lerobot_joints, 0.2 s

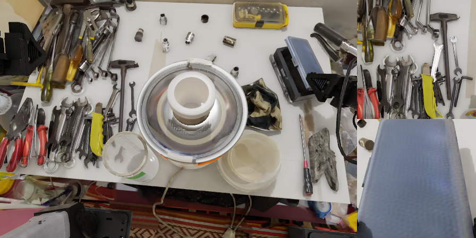R joints -3 94 35 23 -33 11, 397 -243 77, 71 50 -49, 27 -85 -46, 83. L joints 13 77 99 -84 5 10, 273 362 308, 47 2 -88, 3 -100 0, 94. Camera 86 67 600, 32 7 -94, 9 -100 -4
{"right_j1.pos": -3.3, "right_j2.pos": 93.8, "right_j3.pos": 35.3, "right_j4.pos": 23.0, "right_j5.pos": -33.2, "right_j6.pos": 11.2, "right_grip.pos": 88, "left_j1.pos": 13.3, "left_j2.pos": 76.8, "left_j3.pos": 98.8, "left_j4.pos": -84.0, "left_j5.pos": 5.4, "left_j6.pos": 9.8, "left_grip.pos": 100}

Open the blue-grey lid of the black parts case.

{"right_j1.pos": -6.6, "right_j2.pos": 95.7, "right_j3.pos": 37.4, "right_j4.pos": 21.6, "right_j5.pos": -43.4, "right_j6.pos": 17.2, "right_grip.pos": 83, "left_j1.pos": 13.3, "left_j2.pos": 76.8, "left_j3.pos": 98.8, "left_j4.pos": -84.0, "left_j5.pos": 5.4, "left_j6.pos": 9.8, "left_grip.pos": 100}
